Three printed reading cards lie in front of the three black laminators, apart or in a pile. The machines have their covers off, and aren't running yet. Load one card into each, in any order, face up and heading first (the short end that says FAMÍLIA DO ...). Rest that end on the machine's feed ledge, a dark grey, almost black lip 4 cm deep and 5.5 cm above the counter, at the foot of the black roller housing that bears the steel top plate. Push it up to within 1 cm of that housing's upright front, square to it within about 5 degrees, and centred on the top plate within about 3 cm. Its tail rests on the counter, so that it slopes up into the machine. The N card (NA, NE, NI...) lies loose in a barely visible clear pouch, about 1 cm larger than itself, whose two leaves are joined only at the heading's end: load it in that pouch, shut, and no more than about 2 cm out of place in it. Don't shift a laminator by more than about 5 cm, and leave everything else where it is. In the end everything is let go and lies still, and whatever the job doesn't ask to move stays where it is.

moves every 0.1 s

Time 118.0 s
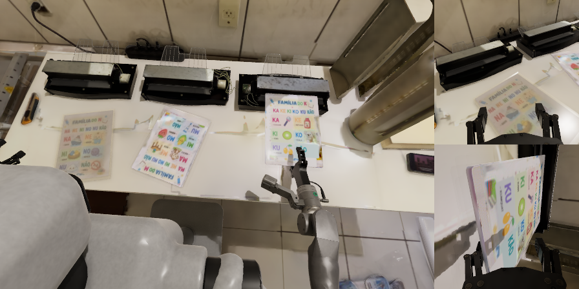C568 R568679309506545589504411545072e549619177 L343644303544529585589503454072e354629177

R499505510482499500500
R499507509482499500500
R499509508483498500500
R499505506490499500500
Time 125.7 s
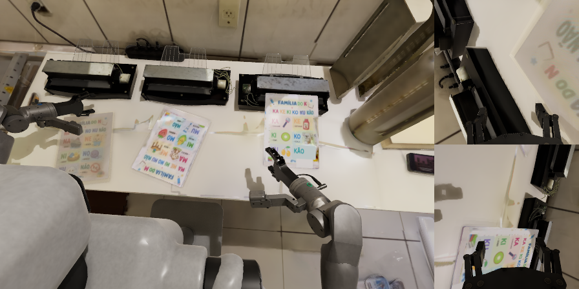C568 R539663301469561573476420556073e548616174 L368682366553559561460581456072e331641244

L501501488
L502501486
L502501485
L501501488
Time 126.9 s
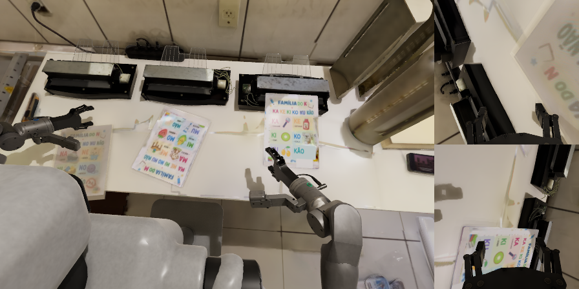C568 R539663301469561573476420556073e548616174 L370682351553559561460581456072e327637230

L500491496
L500482502
L500474495503495498500
L501471484506490495500
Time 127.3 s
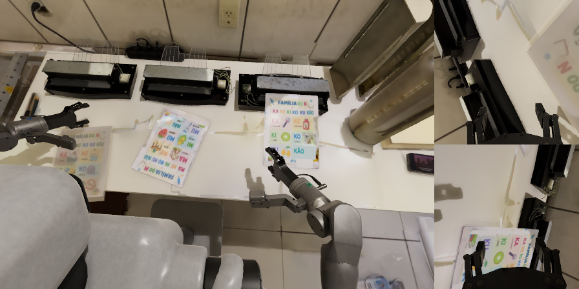C568 R539663301469561573476420556073e548616174 L370674349551557565464582456072e327636225

L503470473508487493500
L502467471509485493500
L502473475508488495500
L502479481506492497500
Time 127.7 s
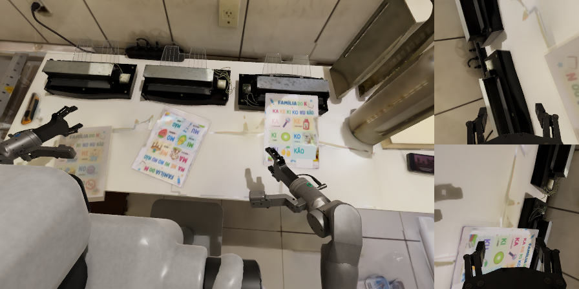C568 R539663301469561573476420556073e548616174 L370663339542545579479590461072e336642207

L501489491503496498500
L500497497
hold
hold
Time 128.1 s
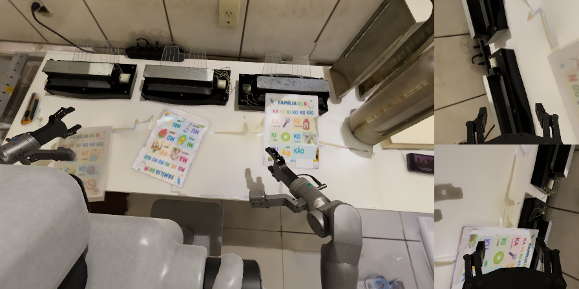C568 R539663301469561573476420556073e548616174 L370661337541543581481590462072e338642203

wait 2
L498500500500499500500e501500499
L492503500501497499500e502499495
L483507500502494498500e503497491
L472513498502491498500e504495487
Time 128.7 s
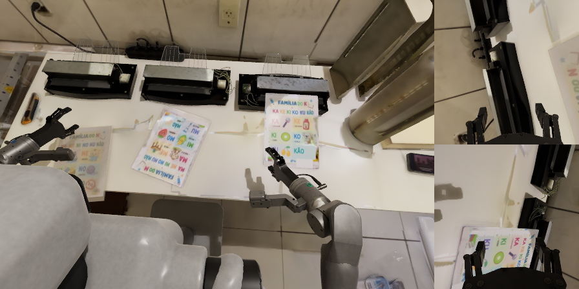C568 R539663301469561573476420556073e548616174 L366662338537540584484592464072e339641200

L464517496502488498500e505492483
L456520491503486499500e506490480
L449521485504485501500e508488477
L443523479504484502500e509485475
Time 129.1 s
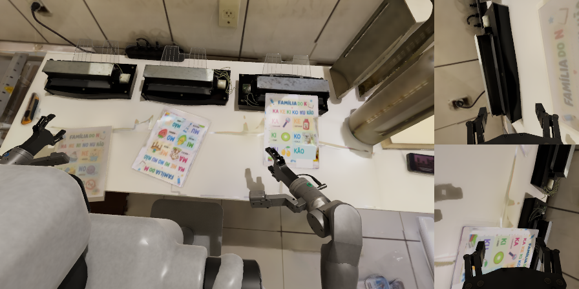C568 R539663301469561573476420556073e548616174 L347668334519533592492594468072e342637192

L440522472504484504500e509482475
L438520463504485507500e510479474
L438516456504486509500e510477474
L441512451504487511500e511475476
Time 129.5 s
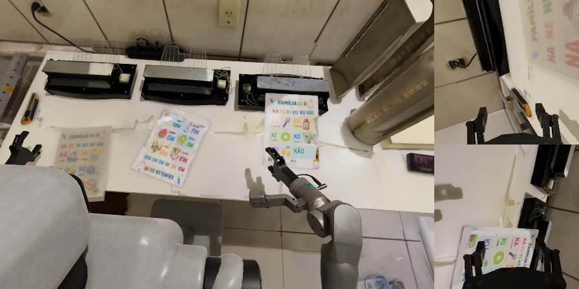C568 R539663301469561573476420556073e548616174 L323674319496525597487596475072e346629182

L446507447504488513500e511474478
L453503445503491513500e511473479
L461499445502493514500e510473482
L467494447502495514500e510474484
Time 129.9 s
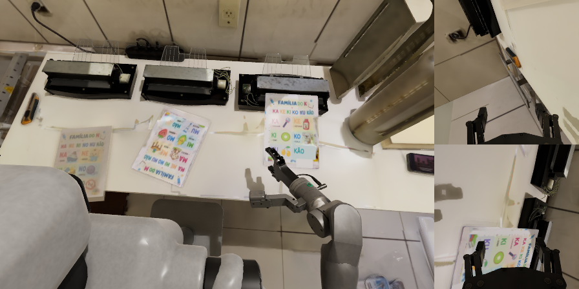C568 R539663301469561573476420556073e548616174 L305672298481516597471593479072e350619174

L475493452501497513500e509476487
L480492458500498512500e508478490
L487492466500499509500e506482492
L491494475499500507500e505486495
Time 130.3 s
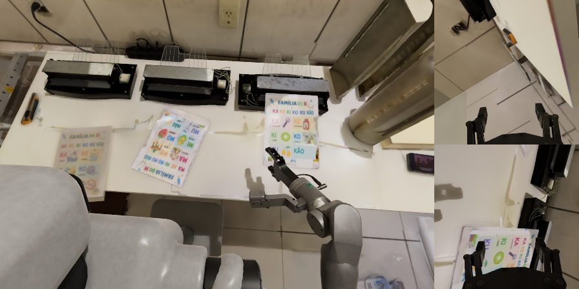C568 R539663301469561573476420556073e548616174 L299669283477511597457588480072e353611170

L495497485499500504500e503492497
L497499494e501497499
L499500498
hold
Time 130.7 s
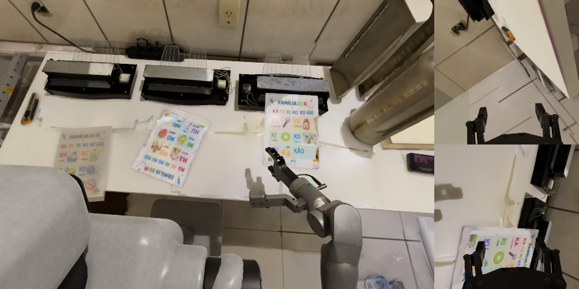C568 R539663301469561573476420556073e548616174 L298668280477511597455587479072e354609170

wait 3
L505505499500500499500e501502500
L521517496502501495500e503505499
L544532494504503489500e506510499
L564542492505504484500e508514499
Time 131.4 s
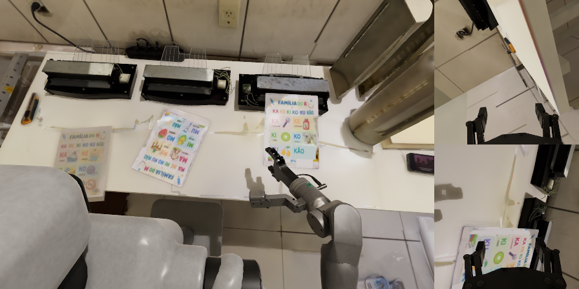C568 R539663301469561573476420556073e548616174 L310676278481509598463592484072e356612169

L578543490506505481500e510516498
L587538490507505479500e511517499
L587529491507504480500e511517499
L580518492507504482500e510515500
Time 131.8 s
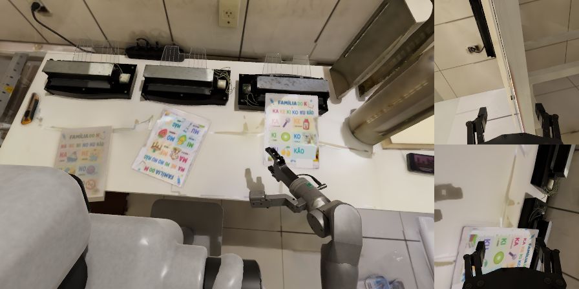C568 R539663301469561573476420556073e548616174 L343689274489503599488599495072e360618169

L564509494506503485500e508512500
L540504497504502490500e505508500
L517502500502501496500e502504500
L504501501
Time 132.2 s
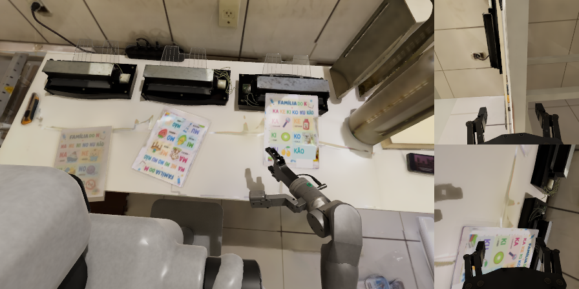C568 R539663301469561573476420556073e548616174 L357691273491500600500600500072e362621169

hold
hold
hold
L501500500500500500460
L501500500500500500460
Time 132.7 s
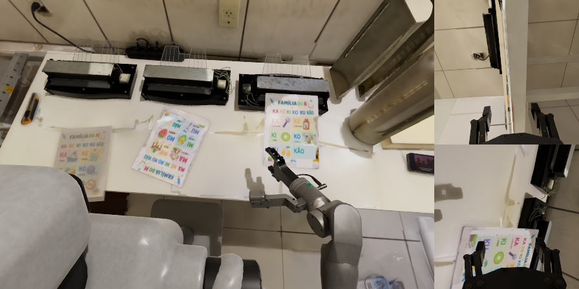C568 R539663301469561573476420556073e548616174 L357691273491500600500600500051e362621169

L501500500500500500460
L500500500500500500460
L500500500500500500471
L500500500500500500488
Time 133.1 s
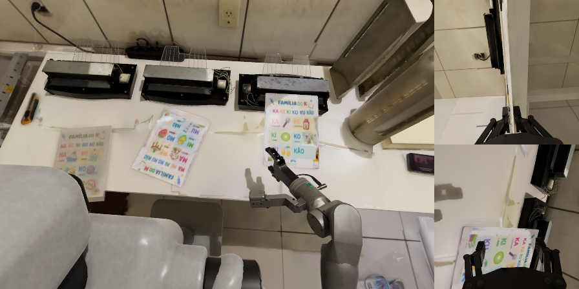C568 R539663301469561573476420556073e548616174 L357690273491499600500600501007e362621169

L500501500499500500494
L500501500499500500494
L500492502499500500494
L500484504
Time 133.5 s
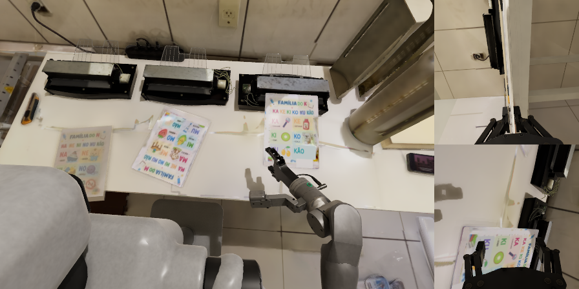C568 R539663301469561573476420556073e548616174 L357689273491500600500600500007e361619169

L494478515500502500494
L489478526500504500494e490492502
L486474534501506500494e486494505
L484472536501506500494
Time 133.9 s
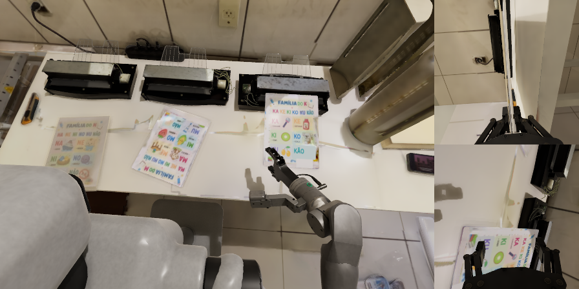C568 R539663301469561573476420556073e548616174 L353681284497502600501600498007e357616170

L484471538501507501494
L485472538501507501494
L488477530501506501494e492502505
L492481523501504501494e501506501
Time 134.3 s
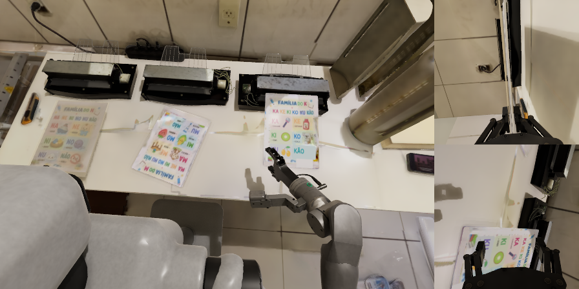C568 R539663301469561573476420556073e548616174 L347673297506503600500600497008e350615173

L494488512
L499493505
L500497501
L500497501
L500497501
L500497501
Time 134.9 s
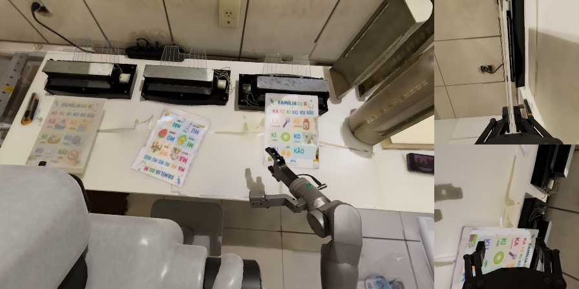C568 R539663301469561573476420556073e548616174 L347670299506502600499600498008e351616173

hold
hold
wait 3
L498501505e494501504
L493504517500501498494e479504516
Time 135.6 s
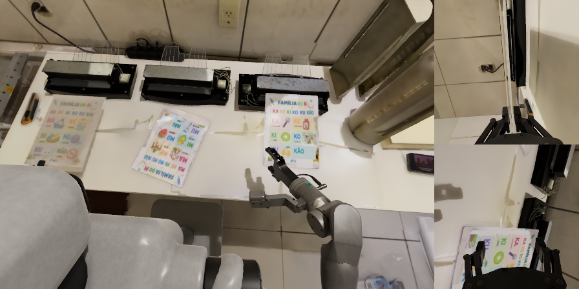C568 R539663301469561573476420556073e548616174 L345670301506501600501600499008e348616175

L488508532e463507531
L485509542e456508543
L484508546e457505549
L485504543500501502494e465501545
